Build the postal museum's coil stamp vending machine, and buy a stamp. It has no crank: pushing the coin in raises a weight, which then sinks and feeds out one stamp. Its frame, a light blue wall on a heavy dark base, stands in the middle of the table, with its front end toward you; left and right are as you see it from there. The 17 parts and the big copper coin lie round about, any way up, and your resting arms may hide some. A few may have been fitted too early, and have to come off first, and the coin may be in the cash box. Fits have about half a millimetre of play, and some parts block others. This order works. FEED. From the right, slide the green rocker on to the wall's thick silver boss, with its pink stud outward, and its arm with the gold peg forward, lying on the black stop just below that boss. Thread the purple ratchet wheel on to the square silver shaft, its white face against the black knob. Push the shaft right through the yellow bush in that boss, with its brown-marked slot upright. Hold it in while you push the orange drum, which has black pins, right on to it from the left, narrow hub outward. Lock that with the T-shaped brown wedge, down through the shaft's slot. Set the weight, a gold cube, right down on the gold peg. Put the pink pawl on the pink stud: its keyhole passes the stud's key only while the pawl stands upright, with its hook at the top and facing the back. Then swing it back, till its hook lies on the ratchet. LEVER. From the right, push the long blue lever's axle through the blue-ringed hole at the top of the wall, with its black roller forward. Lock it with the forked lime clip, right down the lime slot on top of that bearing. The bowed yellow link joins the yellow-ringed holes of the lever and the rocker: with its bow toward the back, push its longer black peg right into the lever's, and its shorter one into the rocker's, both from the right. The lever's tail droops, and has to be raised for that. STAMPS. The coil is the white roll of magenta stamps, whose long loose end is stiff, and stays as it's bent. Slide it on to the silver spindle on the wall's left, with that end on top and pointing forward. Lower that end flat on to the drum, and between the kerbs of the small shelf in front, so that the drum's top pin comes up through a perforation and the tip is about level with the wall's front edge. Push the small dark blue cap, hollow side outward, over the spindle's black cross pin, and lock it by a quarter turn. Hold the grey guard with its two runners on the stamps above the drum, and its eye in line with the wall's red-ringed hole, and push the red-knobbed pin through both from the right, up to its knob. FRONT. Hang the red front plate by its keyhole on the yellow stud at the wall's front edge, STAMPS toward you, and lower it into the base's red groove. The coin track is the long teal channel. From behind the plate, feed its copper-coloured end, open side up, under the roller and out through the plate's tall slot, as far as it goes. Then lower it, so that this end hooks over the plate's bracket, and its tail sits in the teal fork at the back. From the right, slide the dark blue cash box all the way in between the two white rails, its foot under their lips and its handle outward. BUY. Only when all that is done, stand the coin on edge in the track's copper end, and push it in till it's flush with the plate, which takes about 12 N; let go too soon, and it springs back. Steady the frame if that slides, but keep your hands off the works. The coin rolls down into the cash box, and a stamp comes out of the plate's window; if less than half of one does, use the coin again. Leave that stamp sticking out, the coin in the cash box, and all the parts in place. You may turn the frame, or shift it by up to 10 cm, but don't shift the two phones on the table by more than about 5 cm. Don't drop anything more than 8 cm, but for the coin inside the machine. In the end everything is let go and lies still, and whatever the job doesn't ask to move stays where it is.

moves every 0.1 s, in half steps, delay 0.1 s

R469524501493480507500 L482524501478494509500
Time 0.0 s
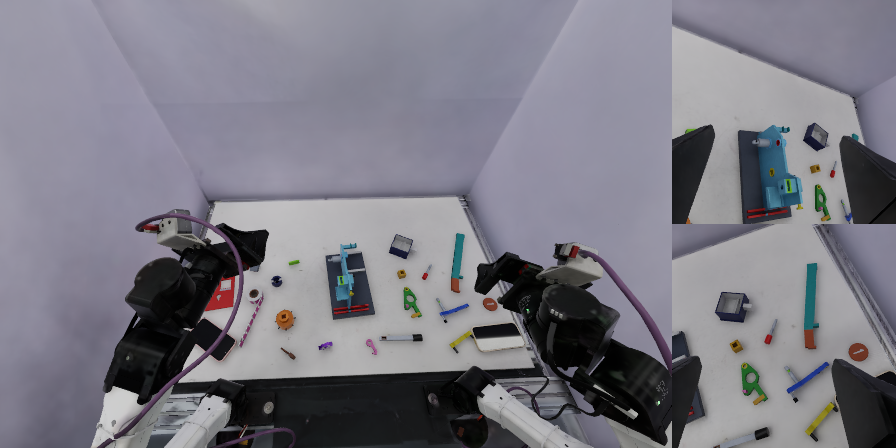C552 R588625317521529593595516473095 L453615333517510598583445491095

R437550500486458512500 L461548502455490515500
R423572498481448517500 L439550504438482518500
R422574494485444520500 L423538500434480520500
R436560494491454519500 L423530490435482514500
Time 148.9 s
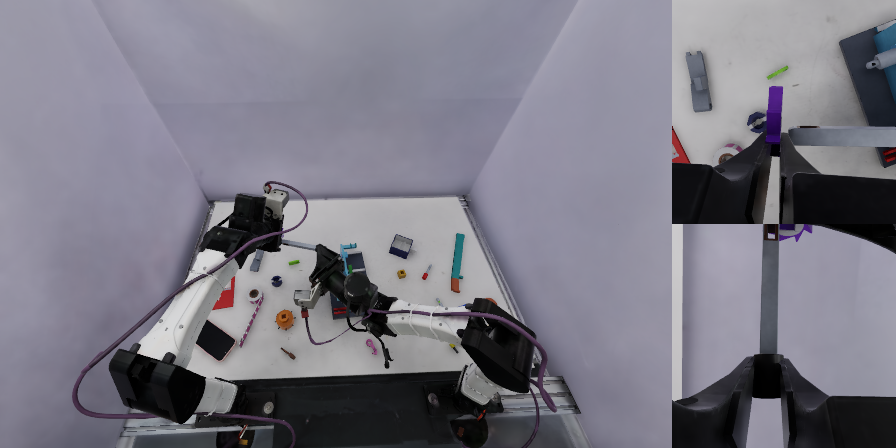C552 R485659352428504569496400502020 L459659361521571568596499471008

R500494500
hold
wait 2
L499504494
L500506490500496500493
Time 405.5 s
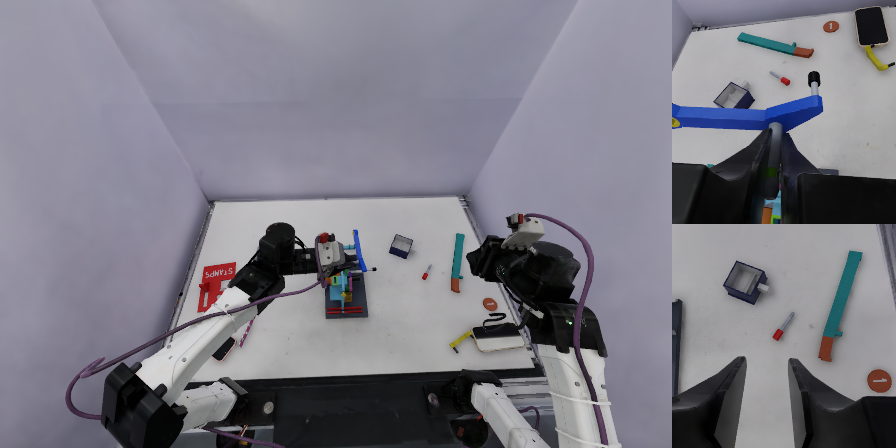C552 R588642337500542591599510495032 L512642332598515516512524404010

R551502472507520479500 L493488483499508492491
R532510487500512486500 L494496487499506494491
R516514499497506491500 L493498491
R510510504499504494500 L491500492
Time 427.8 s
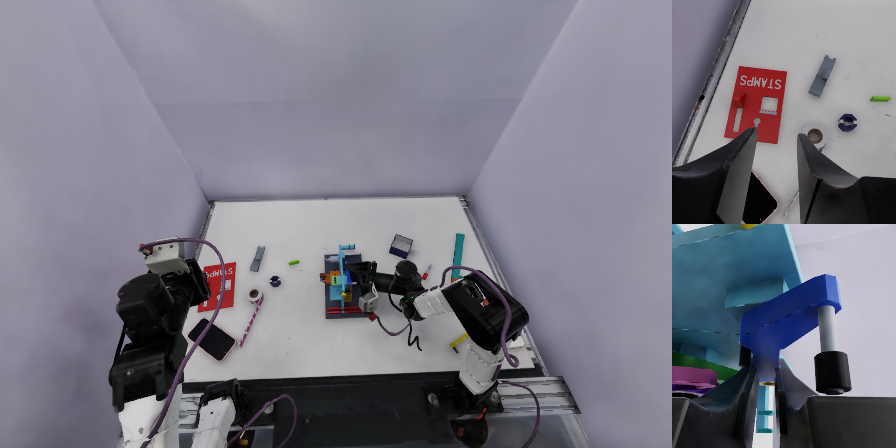C552 R506688352402508519499405530013 L417641325477537590597500525033

R502504502492502499490
R502502502492502499490
R502502502492502497490
R504502503494502497490
R504502503494502497490
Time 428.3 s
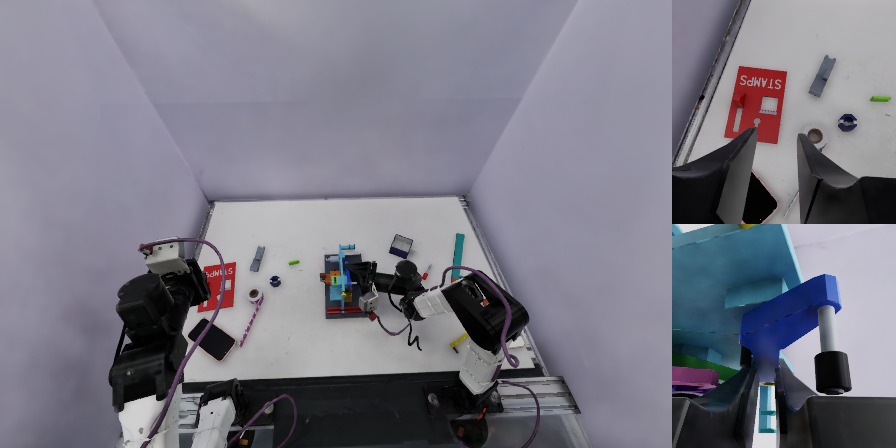C552 R506689352402508519499405531013 L417641325477537590597500525033

R502502502494502497490
R504502503494502497490
R504500503498502500490
R504500503500502500490
R504500503500502500518
R504500503500502500518
R504498503500502500517
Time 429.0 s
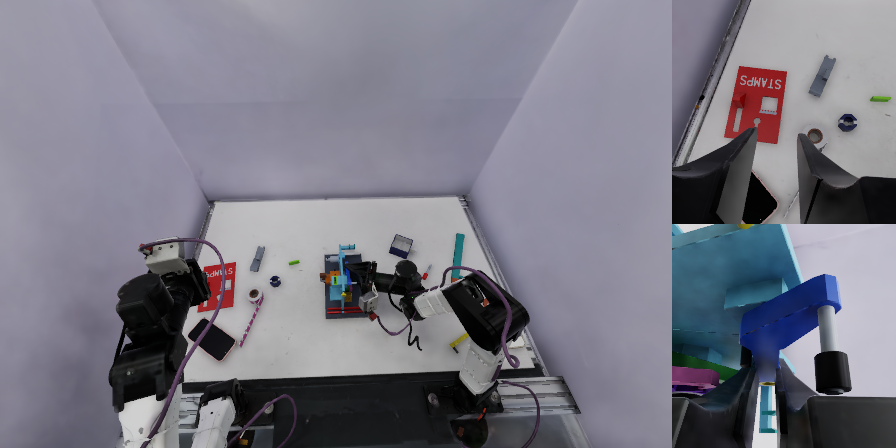C552 R506689352402508519499405532021 L417641325477537590597500525033

R504500503
R504500501
R504500501
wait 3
R511500498500498500500
R517500493
R529498486
R541498482500496500500
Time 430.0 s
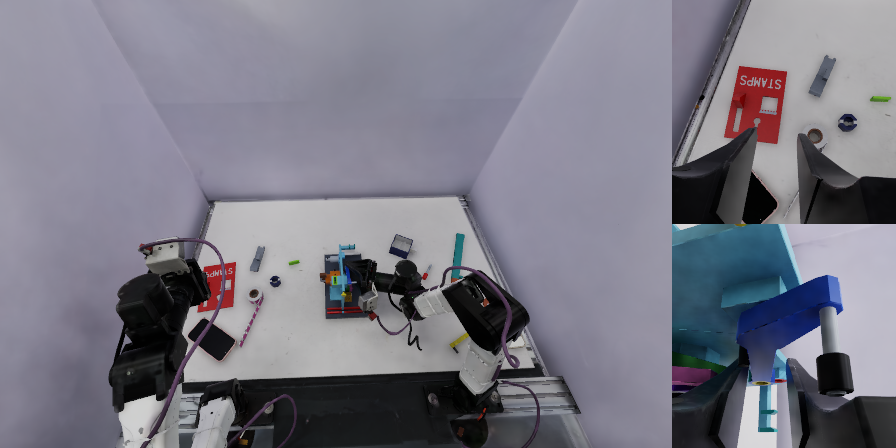C552 R506689352402508520499405532030 L417641325477537590597500525033

R555494483
R561488484504498501500
R545490485
R525494482
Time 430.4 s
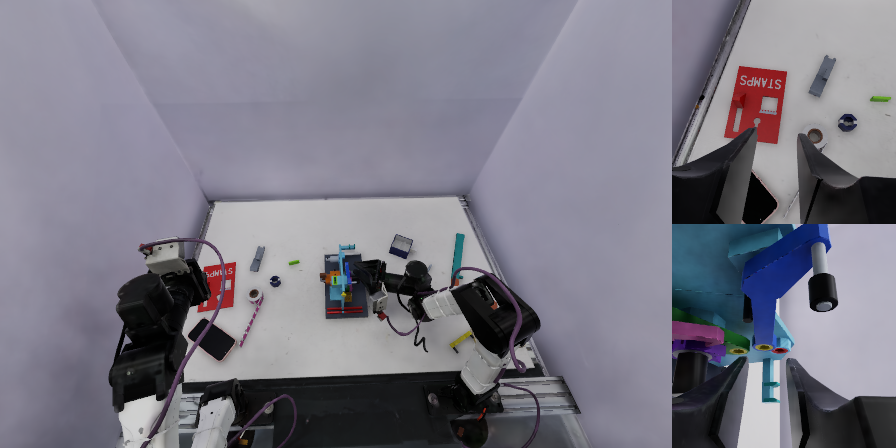C552 R514688352403508522500406533030 L417641325477537590597500525033

R507498483504494499500
R505502485502494498500
R504502486
R504502486
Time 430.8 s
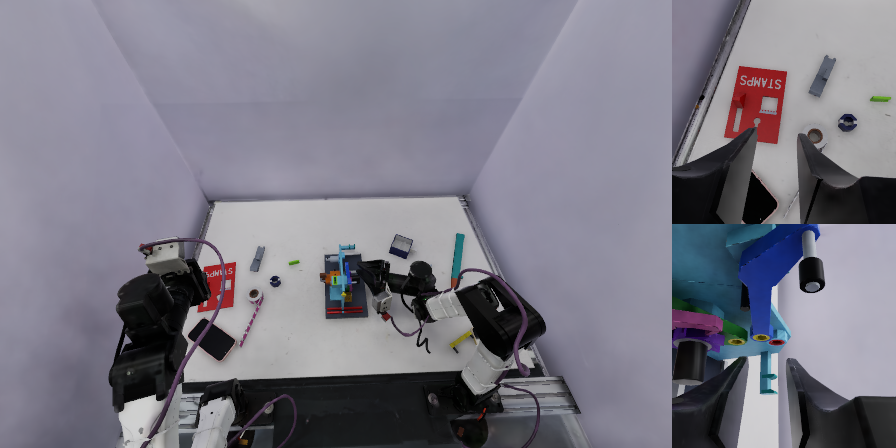C552 R516688351403508521500406533030 L417641325477537590597500525033

R504502488
R505502495
hold
R502504500
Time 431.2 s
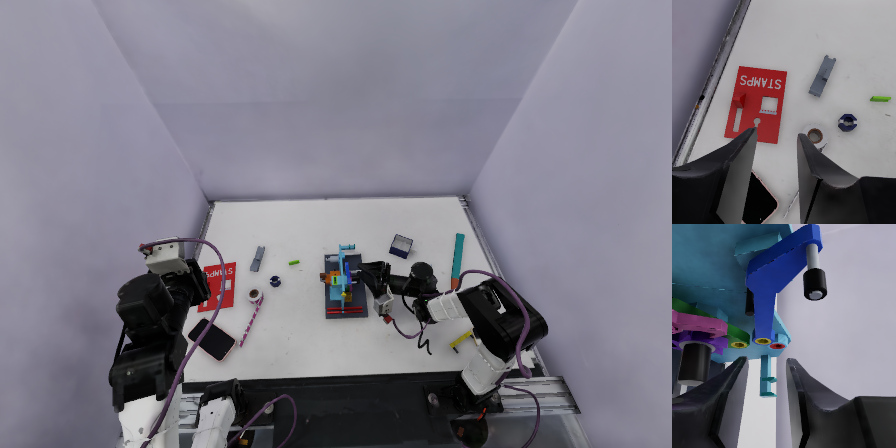C552 R516687350402508520499405531030 L417641325477537590597500525033

hold
hold
hold
hold
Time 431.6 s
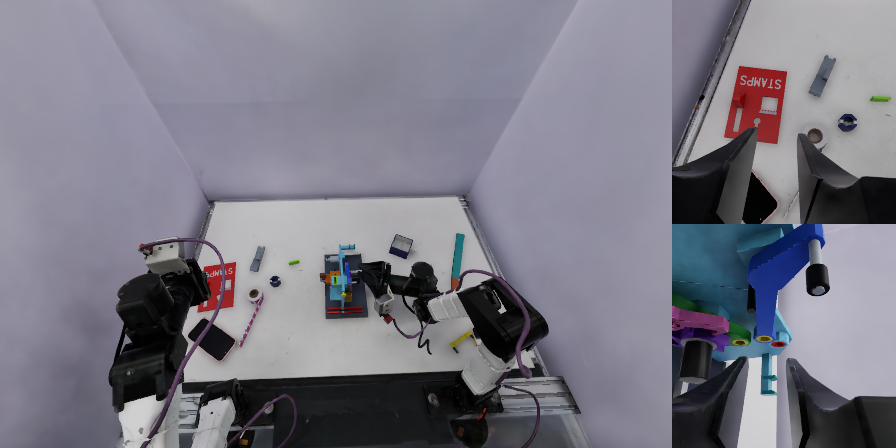C552 R516688350402508520499405532030 L417641325477537590597500525033

hold
L514512516494496477500
L527524533488492451500
L541538557479486428500
L553538575473482413500
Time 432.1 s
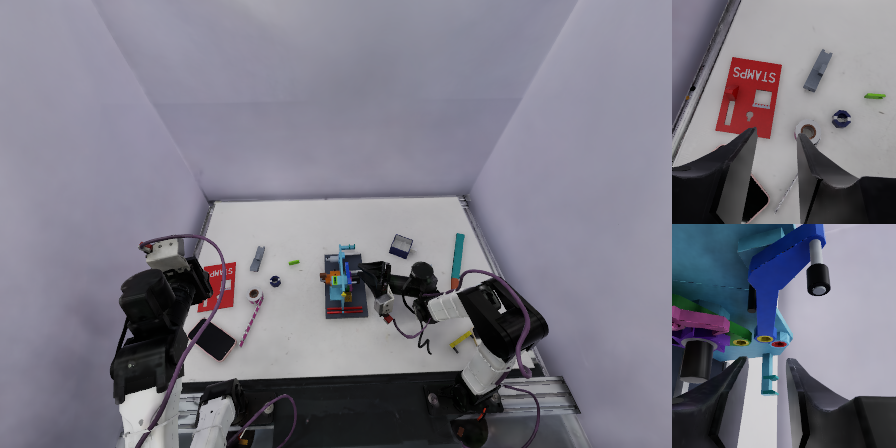C552 R516688350402508520499405532030 L418645327478543588596492527033

L564536583472476408500
L568534584470470406500
L572540582466462407500
L572540580464458411500
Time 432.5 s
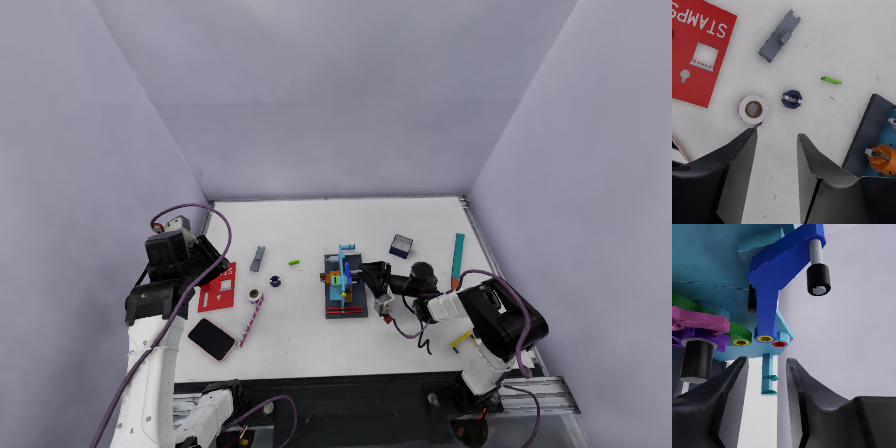C552 R516688350402508520499405532030 L424655341490566574582463543033

L572544578461452415500
L572552578456448418500
L571562572452442423500
L571568572447440429500
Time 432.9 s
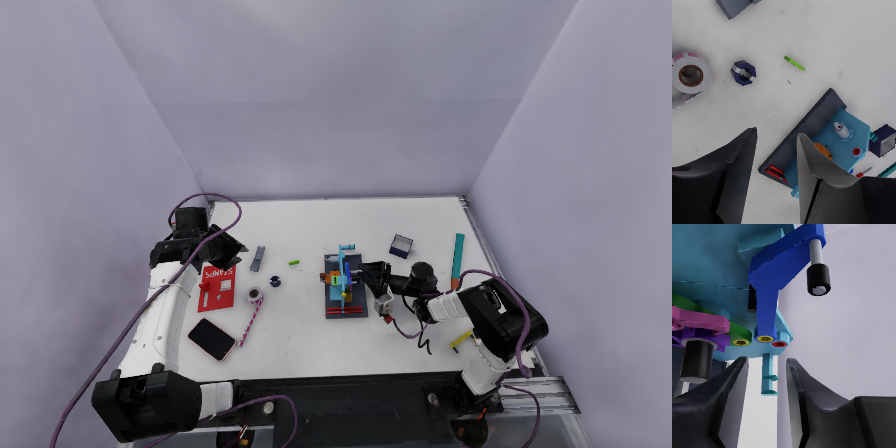C552 R516688350402508520499405532030 L433666354503582557553450568033

L572578566444436434500
L571584562441432440500
L570596556438430445500
L569602552437428451500
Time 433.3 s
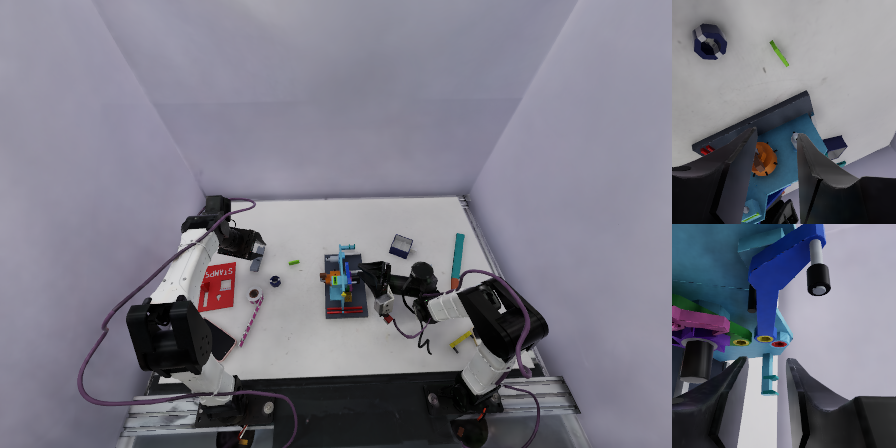C552 R516688350402508520499405532030 L441681365514593535518463591033

L566606545441434462500
L561606538446442469500
L551590520461460480500
L543574507472474485500
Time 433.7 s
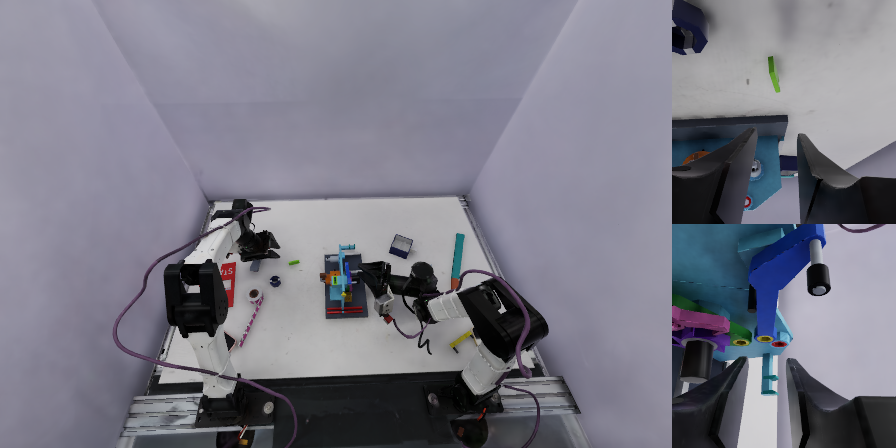C552 R516688350402508520499405532030 L449701373522597514487489598033

L531538499483484489500
L523516498491490492500
L517508495493494493500
L513508492493496495500
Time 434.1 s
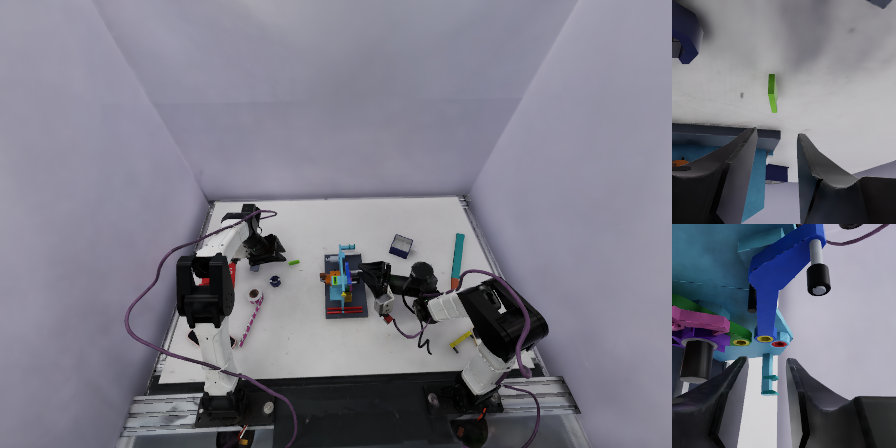C552 R516688350402508520499405532030 L452707374523597509479496598033

L514508490493496495500
L514508488491498494500
L514508488491498494500
L510506489492500497500
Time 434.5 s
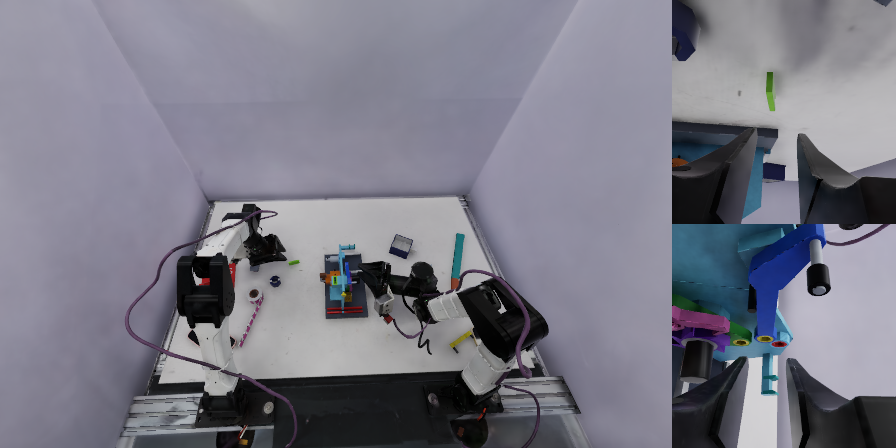C552 R516688350402508520499405532030 L453707374524597509478496597033

L505504493
L501500494
L499498494
L499498496
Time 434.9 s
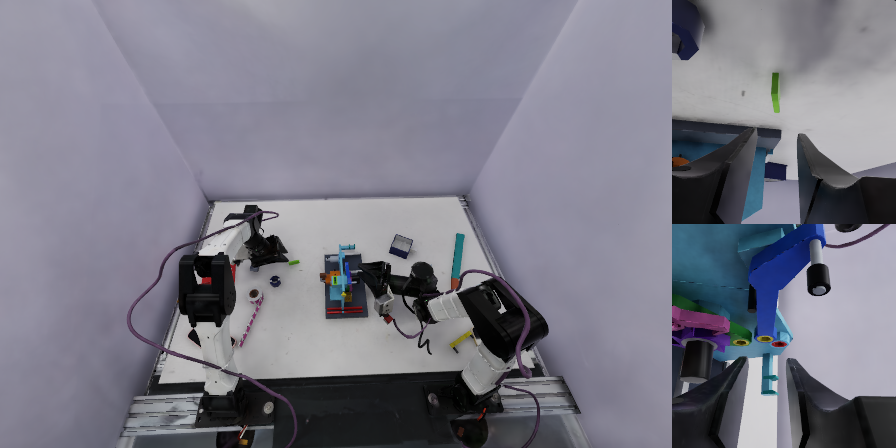C552 R516688350402508520499405532030 L454708374526596507478499597033

hold
hold
hold
L499498504
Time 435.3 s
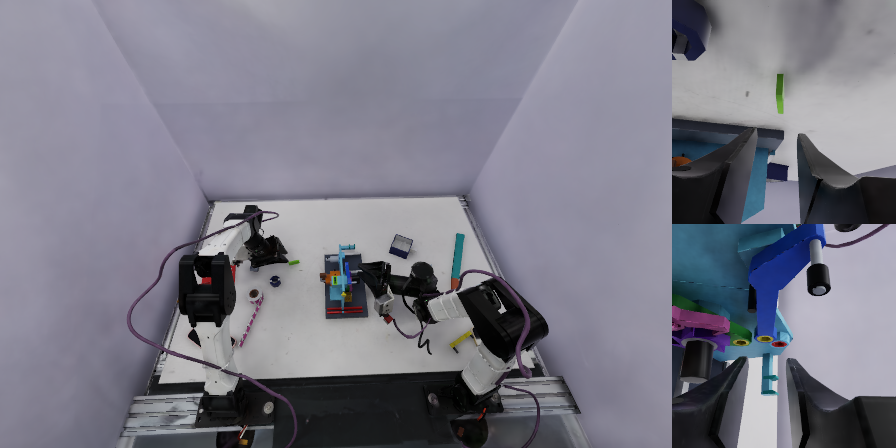C552 R516688350402508520499405532030 L454708373526596506478500597033

L499498504
L499498504
L499498504
L499498504
L499498504
L499498504
L499498504
L499498504
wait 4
L506520503500498500500
L509536506
L513546508
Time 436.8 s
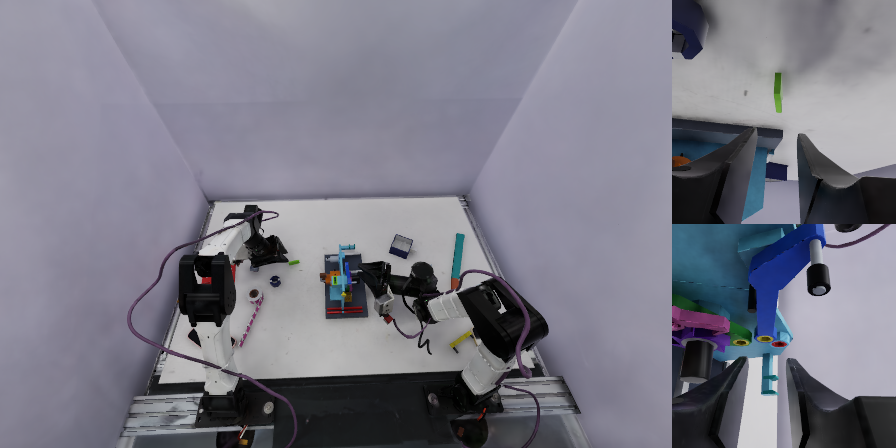C552 R516688350402508520499405532030 L454708373526596506478500597033

L511544506502496500500
L508542501
L506538499
L506534501
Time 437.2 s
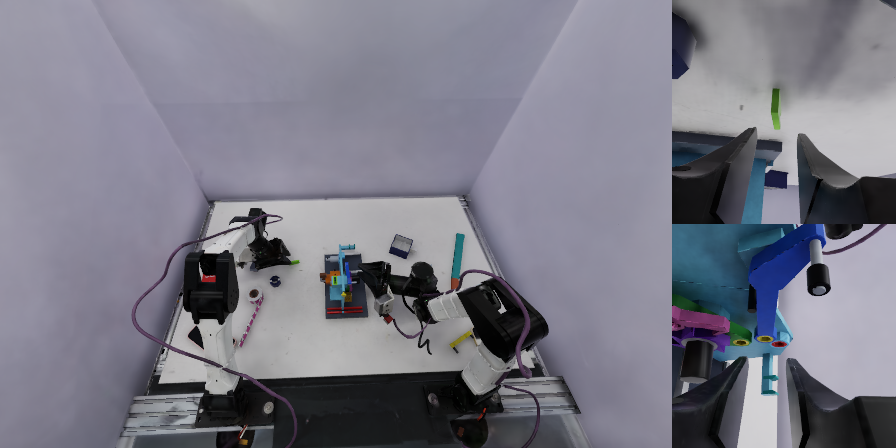C552 R516688350402508520499405532030 L456713374526596506478500597033

L504532501
L505532497498496500500
L503532494
L503534492496496499500
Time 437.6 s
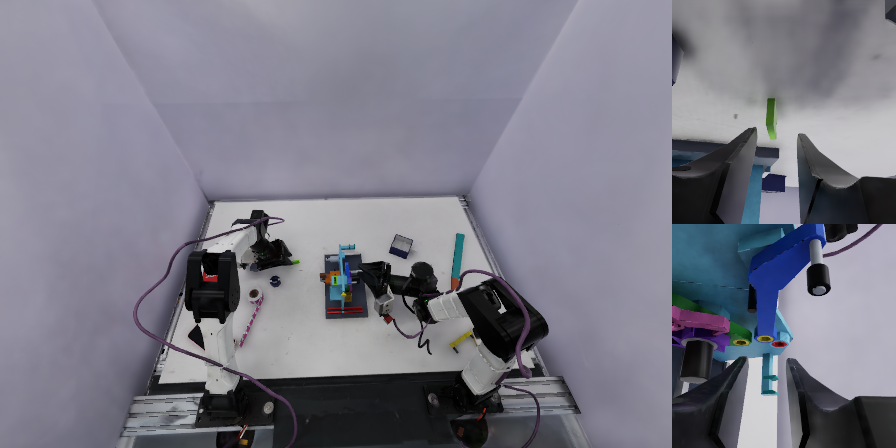C552 R516688350402508520499405532030 L457716375526596507477499597033

L504532490
L504526490
L504520490
L501516492
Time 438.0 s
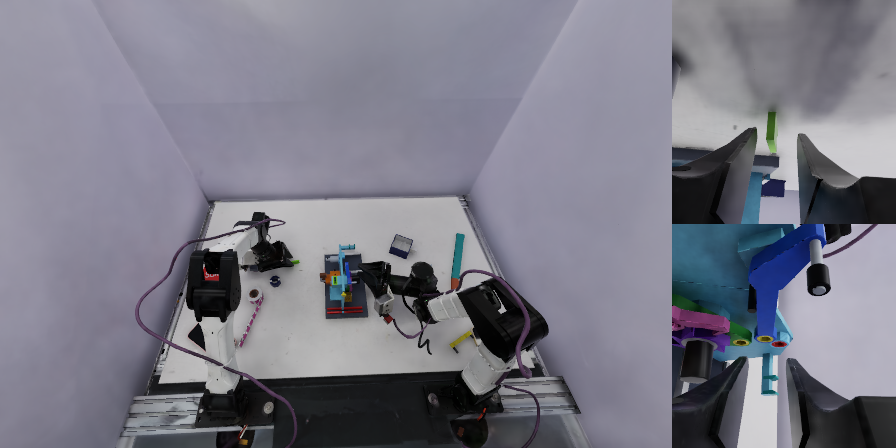C552 R516688350402508520499405532030 L457718375526596506477500597033

L501514494
L501514492
L501512492
L501508496
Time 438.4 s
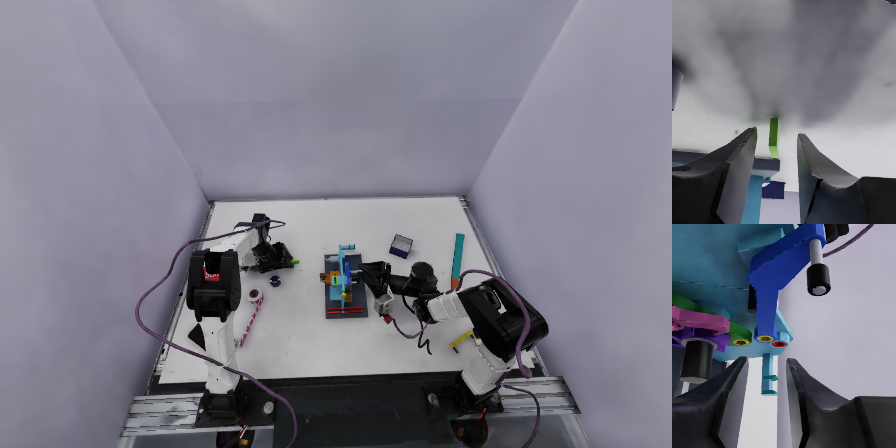C552 R516688350402508520499405532030 L457720374526596506476500597033

hold
hold
hold
hold
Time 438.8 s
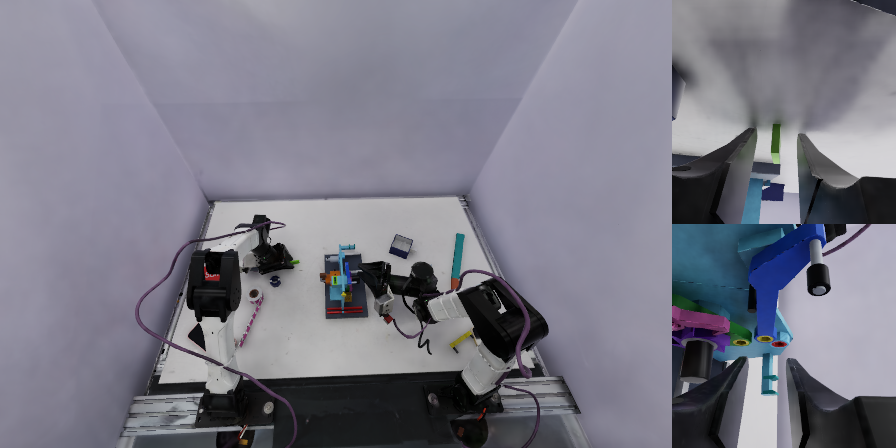C552 R516688350402508520499405532030 L457720374526596506476500597033

L500498498498500500467
L500498498498500500467
L500498500498500500479
hold
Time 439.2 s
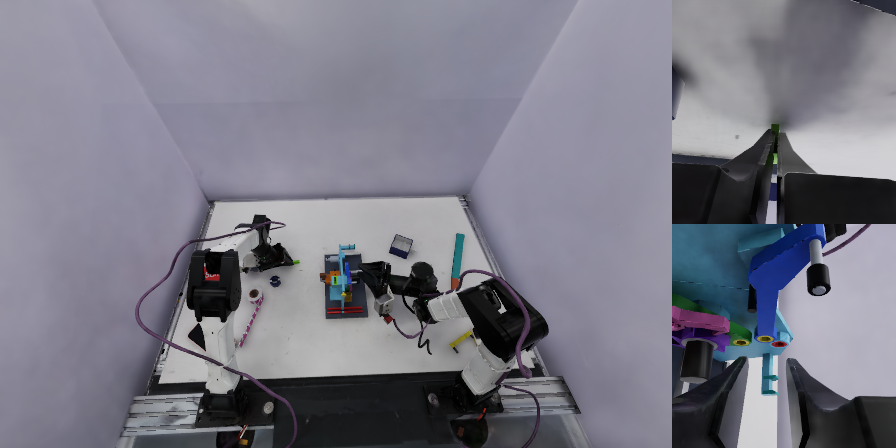C552 R516688350402508520499405532030 L457720374526596506476500597005

hold
hold
hold
hold
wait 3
